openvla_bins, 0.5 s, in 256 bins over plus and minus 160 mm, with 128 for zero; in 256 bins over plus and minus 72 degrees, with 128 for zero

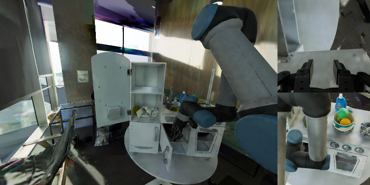R 236 299 628, -20 92 33, -12 32 -94, 32. Camera 765, 3 -97 -22

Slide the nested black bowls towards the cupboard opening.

164 131 170 150 151 181 96
